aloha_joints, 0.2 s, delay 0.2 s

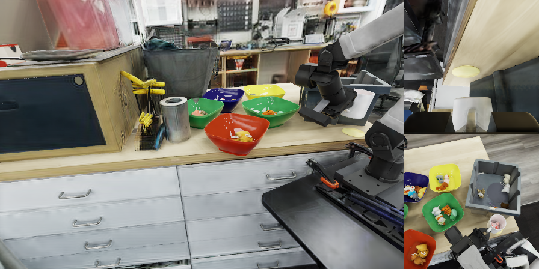R joints 4 75 42 -56 42 -87, 199 -135 131, 6 -67 -74, 100 2 6, 10. Camera -182 564 386, 82 -33 -48, -41 -91 -6
[0.062, 1.305, 0.726, -0.970, 0.737, -1.519, 0.13]

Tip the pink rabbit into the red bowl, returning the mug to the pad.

[0.224, 1.388, 0.987, -1.250, 0.500, -1.183, 0.00]
